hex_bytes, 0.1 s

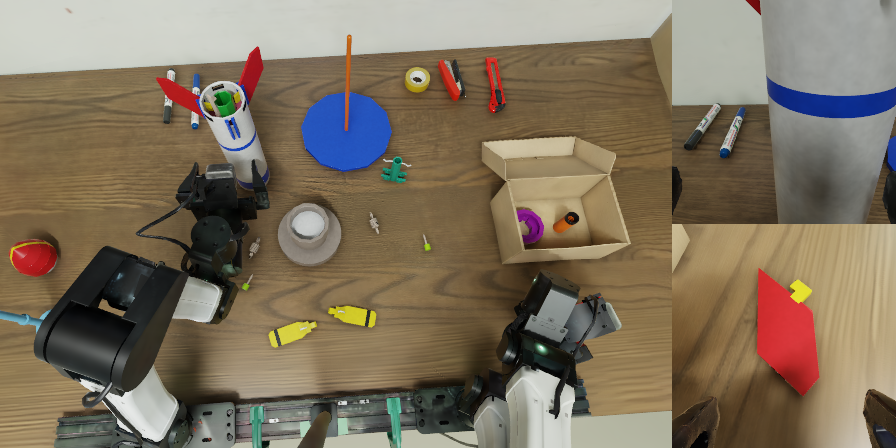R 388 774 95, 67 71 22, 32 -1 -95, 68. L -200 701 360, -9 8 99, 99 6 9, 93. Camera 835, 0 94 34, 100 0 0

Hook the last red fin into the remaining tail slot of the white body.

8008008008008008004C57DE7EE7EE7277DD81F076
